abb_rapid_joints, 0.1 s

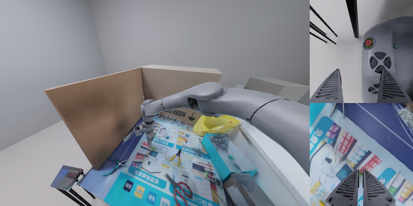R joints 40 1 -118 -72 40 -45 51, 489 64 40, 0 0 -100, 95 32 0, 12. L joints 106 3 -5 -97 -2 26 -5, 31 278 -290, 26 0 -97, 1 -100 1, 119. Base. Camera 46 23 667, 87 0 -49, 0 -100 1
T_ROB_R: MoveAbsJ [40.4,1.4,-118.0,-71.6,39.5,-45.2,51.1], vmax, fine, tool0;
T_ROB_R: g_MoveTo 12.0;
T_ROB_L: MoveAbsJ [106.0,3.2,-5.0,-96.9,-2.2,26.1,-5.1], vmax, fine, tool0;
T_ROB_L: g_MoveTo 118.8;
Set_base [0.0,0.0,0.0];

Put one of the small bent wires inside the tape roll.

T_ROB_R: MoveAbsJ [42.4,0.0,-118.1,-72.0,39.5,-44.2,52.7], vmax, fine, tool0;
T_ROB_R: g_MoveTo 10.0;
